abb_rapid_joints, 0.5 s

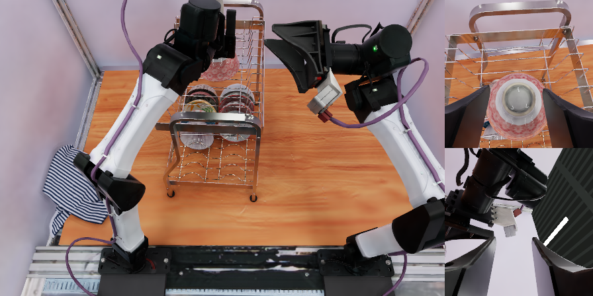R joints 18 82 87 24 -74 -81, 296 -48 542, -6 99 13, -32 -15 94, 41. L joints -37 104 129 -45 -27 -9, 432 73 432, 94 -14 -31, -15 -99 1, 66. Camera -189 30 962, 51 3 -86, 1 -100 -3
T_ROB_R: MoveAbsJ [17.6,81.7,86.9,24.4,-74.3,-80.8], vmax, fine, tool0;
T_ROB_R: g_MoveTo 41.2;
T_ROB_L: MoveAbsJ [-37.1,103.8,129.1,-44.8,-27.0,-9.2], vmax, fine, tool0;
T_ROB_L: g_MoveTo 66.1;

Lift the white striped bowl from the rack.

T_ROB_R: g_MoveTo 42.0;
T_ROB_L: MoveAbsJ [-25.8,94.0,121.4,-41.0,-11.9,-0.7], vmax, fine, tool0;
T_ROB_L: g_MoveTo 41.9;
